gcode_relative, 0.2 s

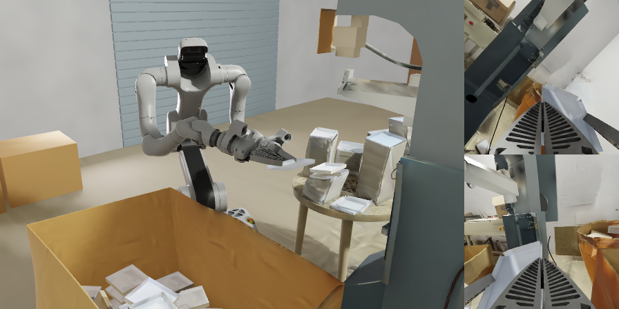R 700 144 327, 74 66 -16, 65 -75 -10, 1. L 635 252 285, 98 18 1, 12 -72 69, 1. Base. Camera 1901 -394 832, -90 28 -34, 29 96 0

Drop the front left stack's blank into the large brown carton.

T1 G91 G1 X0.1 Y-0.5 Z0.1 A0.0 B-0.1 C0.1 S0.0
T2 G91 G1 X0.0 Y0.0 Z0.0 A0.0 B0.0 C0.0 S30.0
